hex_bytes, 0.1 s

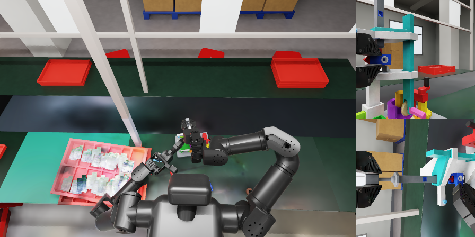R 32 933 567, -11 48 87, -99 0 -12, 20. L 7 1137 547, 67 1 74, -2 100 0, 16. Camera 1319, -2 85 53, 100 2 0

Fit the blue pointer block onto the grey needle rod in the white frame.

8257FF80D800800800FFF7FA7FE803800800800FFF
